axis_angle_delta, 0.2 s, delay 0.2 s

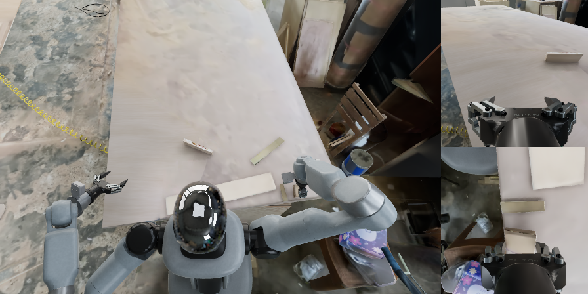R 264 -454 851, 0 -22 -98, 99 10 -2, 62. L 297 431 939, 73 -35 -59, -41 -91 3, 101. Camera -92 -43 1996, 46 -1 -89, 1 -100 1

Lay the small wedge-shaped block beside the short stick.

right position: -0.6 -0.2 -1.2; rotation: 0.26 -0.44 -0.86 0.6; gripper: 4.4
